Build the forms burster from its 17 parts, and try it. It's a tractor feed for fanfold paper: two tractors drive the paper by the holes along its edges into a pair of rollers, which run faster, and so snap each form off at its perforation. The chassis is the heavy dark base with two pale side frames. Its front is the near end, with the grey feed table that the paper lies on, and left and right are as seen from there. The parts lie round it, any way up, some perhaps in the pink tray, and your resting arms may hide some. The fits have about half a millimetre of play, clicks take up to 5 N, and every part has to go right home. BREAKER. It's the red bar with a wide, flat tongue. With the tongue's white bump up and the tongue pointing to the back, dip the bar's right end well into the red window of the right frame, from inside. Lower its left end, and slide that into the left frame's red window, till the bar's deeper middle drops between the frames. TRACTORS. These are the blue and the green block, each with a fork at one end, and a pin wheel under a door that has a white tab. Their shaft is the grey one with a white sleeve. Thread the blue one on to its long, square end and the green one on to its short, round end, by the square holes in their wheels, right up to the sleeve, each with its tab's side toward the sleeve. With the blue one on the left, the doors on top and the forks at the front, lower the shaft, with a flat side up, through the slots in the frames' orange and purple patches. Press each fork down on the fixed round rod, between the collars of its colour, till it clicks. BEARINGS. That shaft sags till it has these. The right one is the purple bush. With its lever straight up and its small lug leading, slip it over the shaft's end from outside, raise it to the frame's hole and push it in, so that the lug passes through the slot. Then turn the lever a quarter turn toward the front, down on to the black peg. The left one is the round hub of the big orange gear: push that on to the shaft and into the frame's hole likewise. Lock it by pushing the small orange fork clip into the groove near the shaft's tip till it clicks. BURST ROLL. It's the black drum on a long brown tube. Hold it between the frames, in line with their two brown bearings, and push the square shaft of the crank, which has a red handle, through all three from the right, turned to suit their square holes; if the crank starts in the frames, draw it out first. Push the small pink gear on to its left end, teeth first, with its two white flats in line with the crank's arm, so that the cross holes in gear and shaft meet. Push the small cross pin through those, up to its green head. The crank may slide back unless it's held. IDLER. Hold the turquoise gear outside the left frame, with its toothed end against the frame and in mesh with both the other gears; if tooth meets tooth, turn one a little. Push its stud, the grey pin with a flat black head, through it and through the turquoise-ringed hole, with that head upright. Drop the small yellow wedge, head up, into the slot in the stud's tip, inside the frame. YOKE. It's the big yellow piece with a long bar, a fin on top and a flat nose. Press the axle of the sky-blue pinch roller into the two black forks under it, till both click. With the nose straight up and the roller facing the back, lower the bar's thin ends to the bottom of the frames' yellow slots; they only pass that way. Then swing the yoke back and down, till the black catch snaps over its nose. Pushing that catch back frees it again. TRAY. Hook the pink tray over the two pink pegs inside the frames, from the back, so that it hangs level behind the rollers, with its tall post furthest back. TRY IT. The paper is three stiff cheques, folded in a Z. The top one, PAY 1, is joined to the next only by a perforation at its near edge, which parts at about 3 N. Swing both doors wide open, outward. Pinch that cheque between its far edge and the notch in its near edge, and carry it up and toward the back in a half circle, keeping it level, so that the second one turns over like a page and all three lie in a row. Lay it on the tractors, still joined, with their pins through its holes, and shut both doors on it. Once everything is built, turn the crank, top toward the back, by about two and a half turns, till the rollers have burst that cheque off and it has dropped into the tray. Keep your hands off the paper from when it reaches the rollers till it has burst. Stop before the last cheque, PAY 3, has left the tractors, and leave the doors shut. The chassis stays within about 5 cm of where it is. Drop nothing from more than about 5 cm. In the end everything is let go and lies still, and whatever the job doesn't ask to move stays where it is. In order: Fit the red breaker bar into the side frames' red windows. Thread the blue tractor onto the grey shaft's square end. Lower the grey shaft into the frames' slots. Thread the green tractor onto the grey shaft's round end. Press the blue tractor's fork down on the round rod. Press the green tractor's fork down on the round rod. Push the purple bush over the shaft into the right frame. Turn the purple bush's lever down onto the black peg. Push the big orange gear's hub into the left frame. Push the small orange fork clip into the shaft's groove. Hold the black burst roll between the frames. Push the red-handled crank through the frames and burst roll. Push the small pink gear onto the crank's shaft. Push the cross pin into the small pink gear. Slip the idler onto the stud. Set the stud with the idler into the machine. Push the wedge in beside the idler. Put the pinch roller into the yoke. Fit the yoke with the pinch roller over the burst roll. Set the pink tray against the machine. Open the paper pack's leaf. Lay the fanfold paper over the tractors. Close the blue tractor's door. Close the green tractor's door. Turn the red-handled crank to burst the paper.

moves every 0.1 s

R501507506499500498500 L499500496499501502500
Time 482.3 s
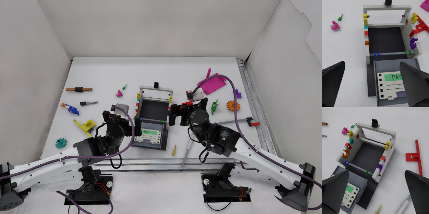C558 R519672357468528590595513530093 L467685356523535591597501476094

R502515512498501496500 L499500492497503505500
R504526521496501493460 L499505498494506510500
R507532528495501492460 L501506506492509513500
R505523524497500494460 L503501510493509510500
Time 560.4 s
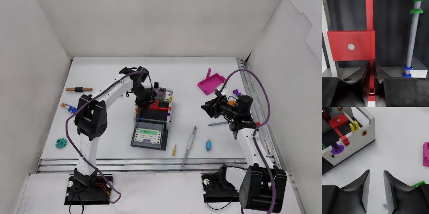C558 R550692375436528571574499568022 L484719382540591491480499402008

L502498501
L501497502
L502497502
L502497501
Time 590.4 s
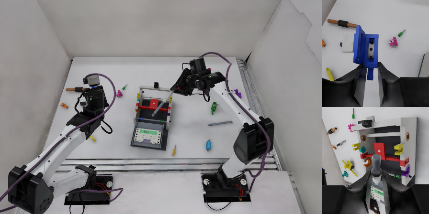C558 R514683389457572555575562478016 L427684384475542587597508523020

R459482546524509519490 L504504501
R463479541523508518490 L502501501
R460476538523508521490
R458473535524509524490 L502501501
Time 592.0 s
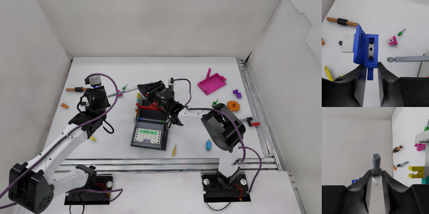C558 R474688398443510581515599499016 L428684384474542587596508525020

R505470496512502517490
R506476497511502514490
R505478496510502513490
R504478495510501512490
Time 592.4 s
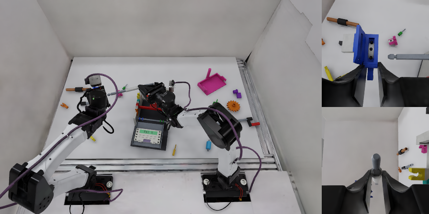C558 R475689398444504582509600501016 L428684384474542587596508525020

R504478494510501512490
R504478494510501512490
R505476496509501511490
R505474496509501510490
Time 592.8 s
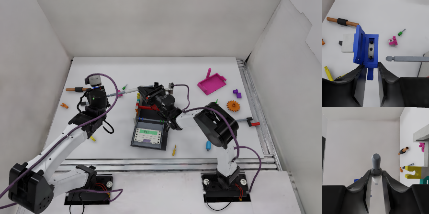C558 R474691397444502583506600502016 L428684384474542587596508525020

R506472497509501509490
R506472497509501508490
R506473497508501508490
R506475497508501507490
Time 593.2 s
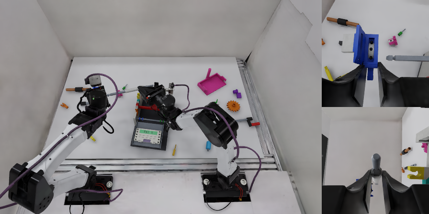C558 R474690397444500583504600503016 L428684384474542587596508525020

R505476497507501507490
R504476498507501506490
R503478498506500505490
R502482499505500504490
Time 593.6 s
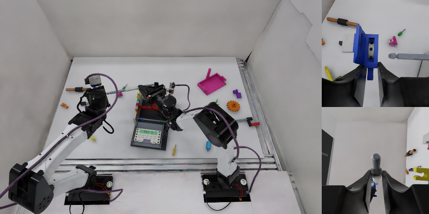C558 R475687397445494583501600507016 L428684384474542587596508525020

R502487499503500503490
R501491499
R501494499
R500495499
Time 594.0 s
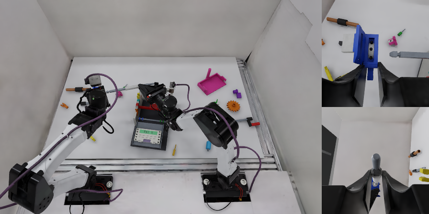C558 R475685396445491583499600510016 L428684384474542587597508525020

R500497499
hold
R500502500
R500503501
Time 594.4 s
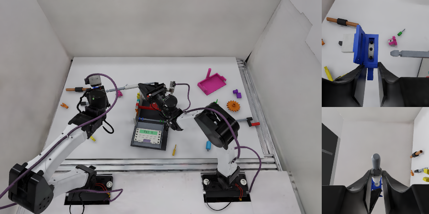C558 R475683396445490583498599510016 L428684384474542587597508525020

R500504500
R500503500
R499503500
R500503501
R500503501
R500503501
R499503500
R499502500 L502500501
R499502500 L505501501
L507501502
L508501502500500500490
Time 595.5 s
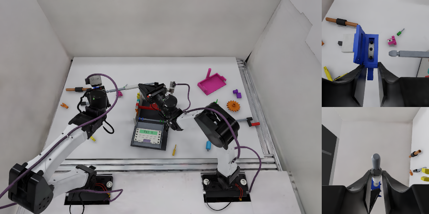C558 R475684396445491583499600510016 L429684384475542587597508524020

L508501503
L507501504501499500490
L507500504
L508499504
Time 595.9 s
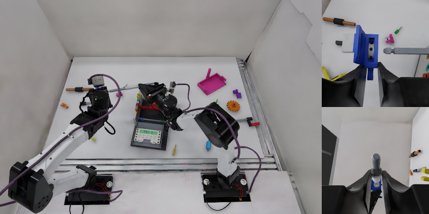C558 R475684396445491583499600509016 L431685384476543587597509522020

L506499505
L504498505502498498490
L502497505502497498490
L501496505502497498490
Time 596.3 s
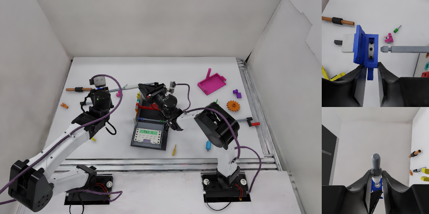C558 R475684396445491583499600509016 L432686384477543587597509522020

L501495505502497498490
L501496504502498499490
L501498503
L501499502
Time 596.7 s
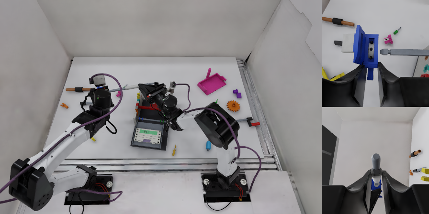C558 R475684396445491583499600509016 L432685384476543587597508523020

L501499502
L501499501
L501498501
hold
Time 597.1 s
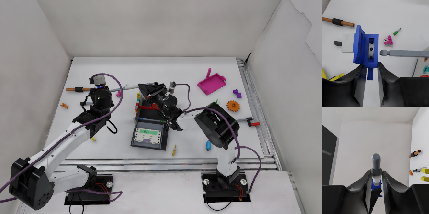C558 R475684396445491583499600509016 L432685385475542587597508524020

hold
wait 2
L500503499500500499490
L500505499
L500505499
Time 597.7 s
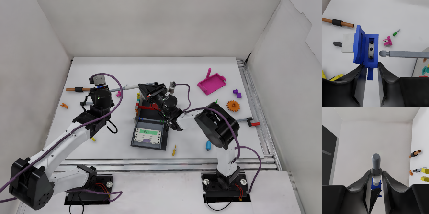C558 R475684396445491583499600509016 L432684385475541588597507524020

L500506499
L500507498
L500507498
L499508497
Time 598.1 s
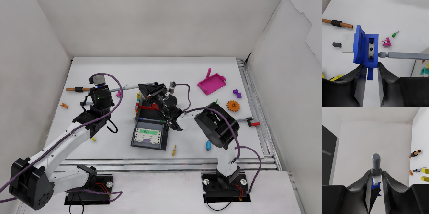C558 R475684396445491583499600509016 L433684385476541588597506524020

L499508497
L499508497
L499508497
L499506497
L500503498
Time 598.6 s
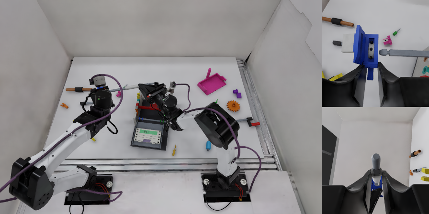C558 R475684396445491583499600509016 L432686385475542587597506524020

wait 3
L501500499
L501500500
L502500500
L502500500
L503500500
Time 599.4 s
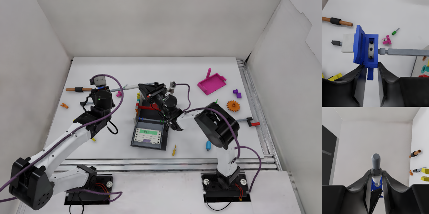C558 R475684396445491583499600509016 L433686385476542588597506524020

L502500501
L503500501
L503500501
L504500502
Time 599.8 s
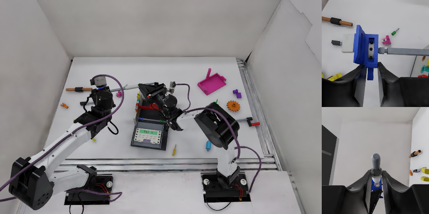C558 R475684396445491583499600509016 L434685385476541588597506524020

L504501502
L504501502
L504501502
L504501503
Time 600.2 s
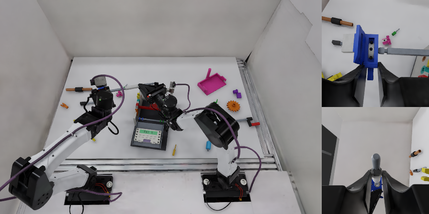C558 R475684396445491583499600509016 L433685385475541588597506525020

L504501503
L504501503
L504499502
R501497500 L504497502
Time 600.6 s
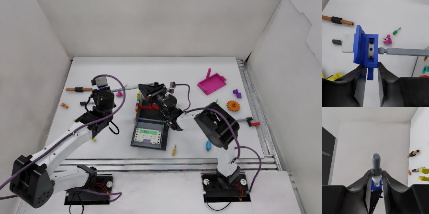C558 R475685396445493583500600509016 L434686385474542587596507525020

R501496500 L503496501
R501497500 L502497501
R501497500 L501498500
R500498500
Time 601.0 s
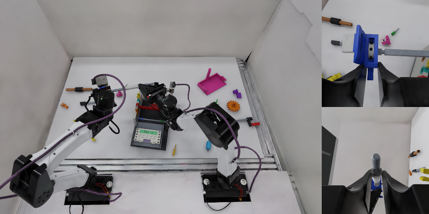C558 R475684396445492583499600509016 L434686385475541587597507525020

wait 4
L501500500499501499490
L502500500
L504500501
L505502501
L508502502
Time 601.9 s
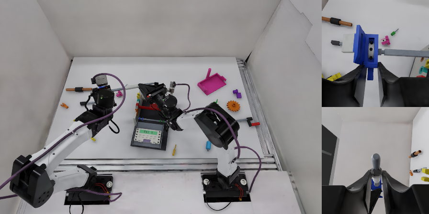C558 R475684396445491583499600510016 L434685385475542587597506525020

L511503503
L511503503
L508504502
L506504502
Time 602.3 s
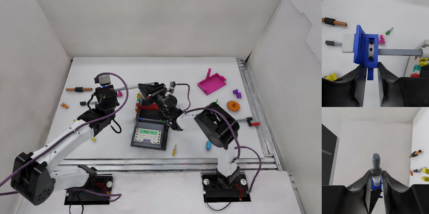C558 R475684396445491583499599510016 L439685386478542588597505522020

L505504502
L506504502
L506504502
L504504502
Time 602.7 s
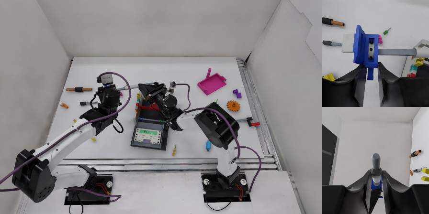C558 R475684396445491583498600510016 L441685387478542588598505522020

L505503502
L505504502
L505504502
L506504502
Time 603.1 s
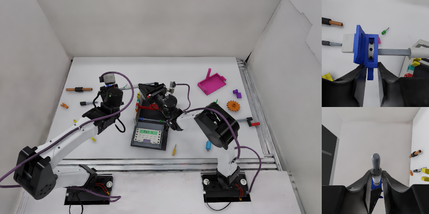C558 R475684396445491583498600509016 L443685387478543588597505522020

L506503502
L506503502
L506503502
L506503502
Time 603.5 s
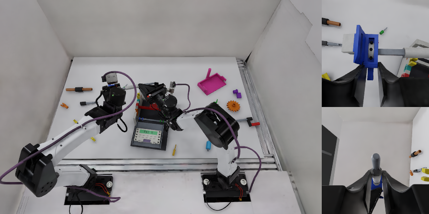C558 R475684396445491583498600509016 L445685388478543588597505522020

L505503502
L506503502
L507504502
L505503502
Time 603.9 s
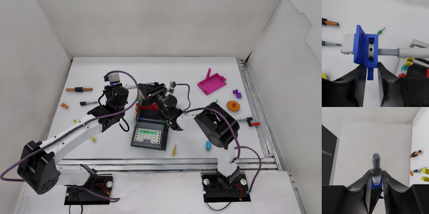C558 R475684396445491583498600509016 L448685388478543588597505522020

L506503502
L506503502
L505503502
L506503502
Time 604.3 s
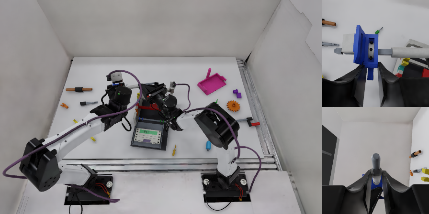C558 R475684396445491583499600510016 L450685389478543588597505522020

L506504502
L505504502
L506504502
L506503502
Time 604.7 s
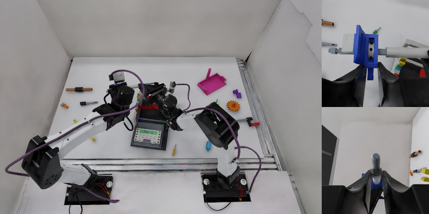C558 R475684396445491583499600510016 L452685390478543588597505522020

L505503502
L505503501
L504503501
L504503501
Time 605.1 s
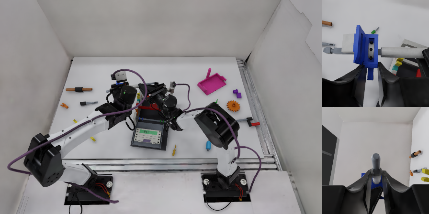C558 R475684396445491583499600509016 L454685390478543588597505522020

L505503501
L505504501
L505504502
L506504502
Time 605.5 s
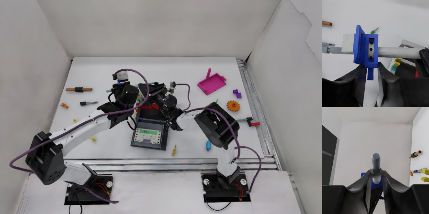C558 R475684397446491583498600510016 L455685390477543588597505523020

L507504502
L509504502
L510503502
L510503502
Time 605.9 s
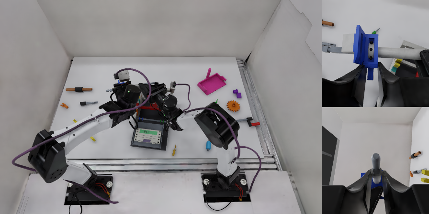C558 R476684397446491584498600509016 L455685391474542587597507525020

L511503501
R499501498 L510503501
R499500498 L510503501
R499500498 L510503501
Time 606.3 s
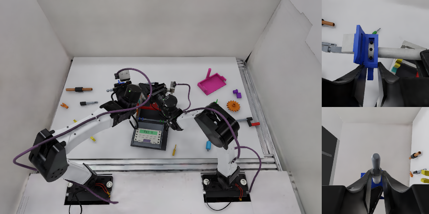C558 R476684397446491584498600509016 L455685391474542587596508526020

R499501498 L510503501
R499501499 L500500500500500500490
R498500498
R498500498
R498500498
R498500498 L498499500500500500516
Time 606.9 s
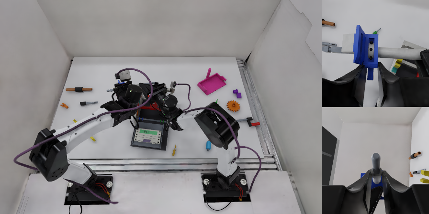C558 R476684397446491584499600509016 L455685391473542587596509526020

R498500498 L496498499500500500516
R498500498 L496498499500500500515
L493497500
L492497500
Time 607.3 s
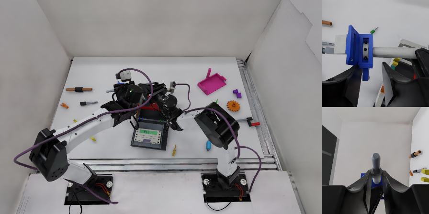C558 R475684397445491583499600510016 L457686391475543587597508524035

L492497500
L494497493
L496498486
L498499479
L501500474
R503502503 L502500474
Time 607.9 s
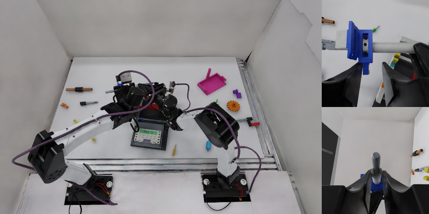C558 R475683396444490582497599510016 L457685388474542587596508525035

R503503503 L501501476
R503503504 L495490484499497502500
R503503504 L494479490
R503503503 L494461496498499503500
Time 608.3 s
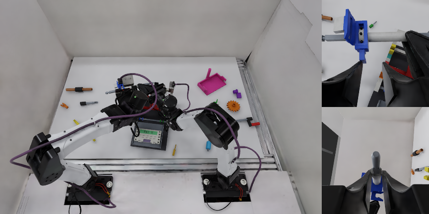C558 R475683396444490582497599510016 L461681383477543587597507522035

R503503503 L493448500498501503500
R502503503 L490457502492505509500
R502502503 L487473503486510515500
R502502502 L486491504481514521500
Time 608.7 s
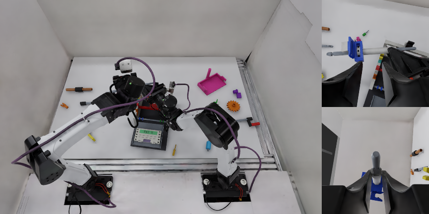C558 R475684396444491582498600510016 L464664384485545588599505514035

R501501501 L485502506479516523500
L487506506480519523500
L489505505481520521500
L489503505483522520500
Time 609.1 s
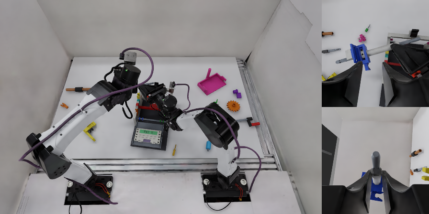C558 R475684396444491583498600509016 L464662386493557582598520494035

L490501505484523519500
L490502505485524518500
L491502506486524517500
L491503506487525516500
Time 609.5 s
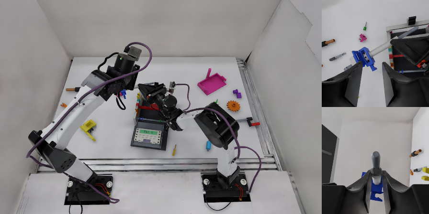C558 R475684396444491583498600509016 L464661388504566575591528470035

L492503505488526515500
L492502505489527513500
L492501504491528512500
L492500505492529511500
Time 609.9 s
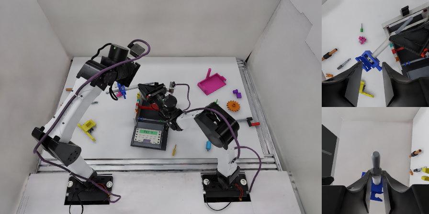C558 R475684396444491583498600509016 L465659390515572567581531449035

L492501504493529510500
L494501504495530509500
L494502503495530508500
L495502502496531506500
